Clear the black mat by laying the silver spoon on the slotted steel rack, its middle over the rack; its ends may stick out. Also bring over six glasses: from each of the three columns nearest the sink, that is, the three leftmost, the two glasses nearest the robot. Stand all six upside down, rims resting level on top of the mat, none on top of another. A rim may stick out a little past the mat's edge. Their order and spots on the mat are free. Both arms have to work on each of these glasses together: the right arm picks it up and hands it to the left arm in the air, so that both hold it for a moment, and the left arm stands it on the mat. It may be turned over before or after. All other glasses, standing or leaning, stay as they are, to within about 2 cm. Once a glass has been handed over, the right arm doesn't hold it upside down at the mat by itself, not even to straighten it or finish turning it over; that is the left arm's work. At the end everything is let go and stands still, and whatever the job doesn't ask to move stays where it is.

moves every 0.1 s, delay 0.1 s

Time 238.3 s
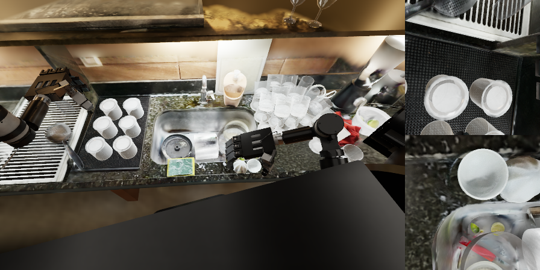C557 R556679324541591492568463437114e608639269 L375638381515599498427512567101e328590267 E486557

R495475500
R497464501
R499457501
R500455501e506501526
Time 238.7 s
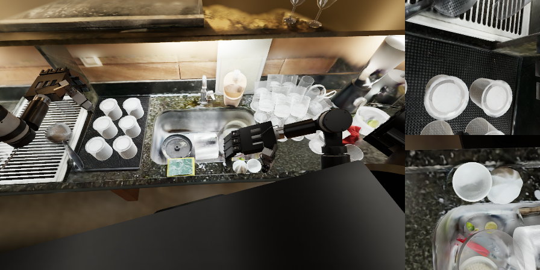C557 R554666324541591491568463437114e607640273 L375638381515599498427512567101e328590267 E486557

R500455501e507500531
R501474502
R501494502
hold
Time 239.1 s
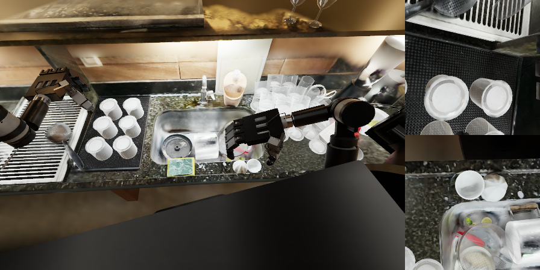C557 R553652324540591492569464437114e608640283 L375638381515599498427512567101e328590267 E486557

hold
hold
hold
hold
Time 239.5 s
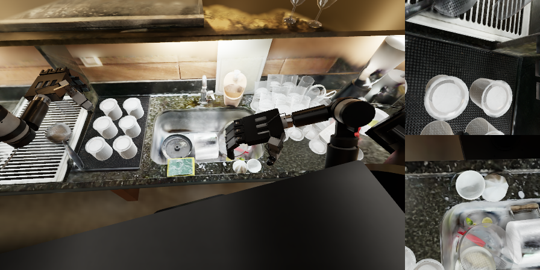C557 R554652324540591492569464437114e608640283 L375638381515599498427512567101e328590267 E486557

hold
hold
hold
hold
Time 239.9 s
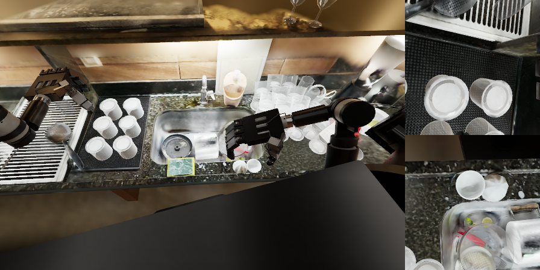C557 R554652324540591492569464437114e608640283 L375638381515599498427512567101e328590267 E486557

hold
hold
hold
hold
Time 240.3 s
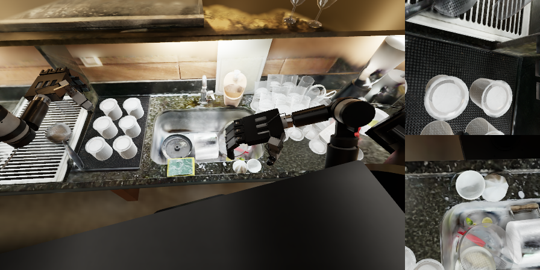C557 R554652324540591492569464437114e608640283 L375638381515599498427512567101e328590267 E486557

done
